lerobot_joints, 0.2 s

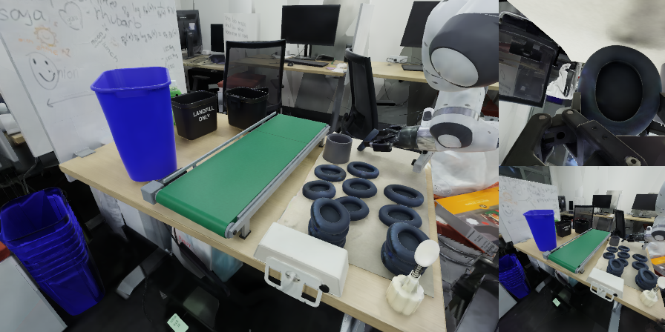R joints 10 62 -50 -112 146 105 -148, 650 -340 71, 92 8 -38, -18 95 -25, 75. Camera 180 481 465, 72 -45 -53, -53 -85 0
{"j1.pos": 9.9, "j2.pos": 62.3, "j3.pos": -50.2, "j4.pos": -112.0, "j5.pos": 146.5, "j6.pos": 105.2, "j7.pos": -148.3, "grip.pos": 85}

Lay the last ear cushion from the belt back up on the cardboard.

{"j1.pos": 9.9, "j2.pos": 62.3, "j3.pos": -50.2, "j4.pos": -112.1, "j5.pos": 146.5, "j6.pos": 105.2, "j7.pos": -148.3, "grip.pos": 66}
